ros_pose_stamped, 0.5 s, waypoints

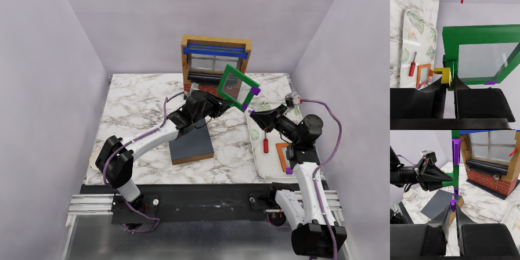R 270 -196 299, 73 69 1, 66 -69 -30, 9. L 337 -101 283, 67 -69 -26, 17 -20 96, 12. Camera -167 47 949, 50 -1 -87, -2 -100 0
right_pose: {position: {x: 0.2698, y: -0.1957, z: 0.2990}, orientation: {x: -0.685, y: -0.159, z: -0.613, w: 0.360}}
right_gripper: {position: 0.0088}
left_pose: {position: {x: 0.3367, y: -0.1009, z: 0.2829}, orientation: {x: 0.738, y: 0.294, z: 0.233, w: 0.561}}
left_gripper: {position: 0.0119}

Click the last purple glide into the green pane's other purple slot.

right_pose: {position: {x: 0.2806, y: -0.1924, z: 0.2991}, orientation: {x: -0.687, y: -0.153, z: -0.619, w: 0.348}}
right_gripper: {position: 0.0000}
left_pose: {position: {x: 0.3368, y: -0.1010, z: 0.2830}, orientation: {x: 0.737, y: 0.292, z: 0.231, w: 0.563}}
left_gripper: {position: 0.0000}
